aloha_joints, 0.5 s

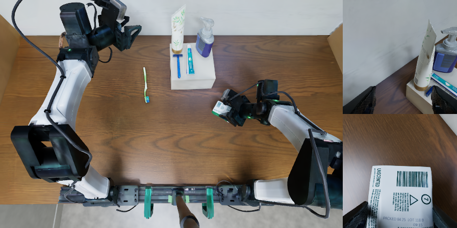R joints -6 94 48 -28 -34 -60, 321 -191 74, 29 53 -80, 86 -50 -2, 53. L joints 1 106 89 -5 43 15, 533 155 314, 71 -65 -28, -68 -74 -1, 53. Camera 62 31 792, 32 0 -95, 0 -100 0
[0.021, 1.843, 1.558, -0.089, 0.748, 0.269, 0.58, -0.100, 1.643, 0.843, -0.484, -0.590, -1.039, 0.58]

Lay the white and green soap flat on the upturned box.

[0.021, 1.843, 1.558, -0.089, 0.747, 0.269, 0.59, 0.075, 1.541, 1.033, -0.476, -0.329, -0.432, 0.46]
